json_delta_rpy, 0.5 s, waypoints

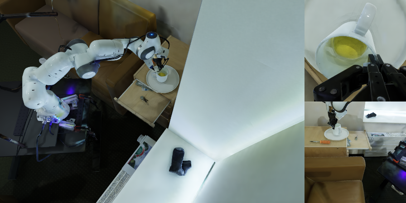R 730 305 138, 17 -1 -99, -37 92 -7, 6. Camera 626 -601 1354, 2 46 -89, 100 -6 -1

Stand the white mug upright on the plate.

{"arm": {"position": {"x": 10.1, "y": 3.4, "z": -6.8}, "rotation": {"roll": -0.4, "pitch": -1.3, "yaw": -0.7}, "grip": 0.00}}
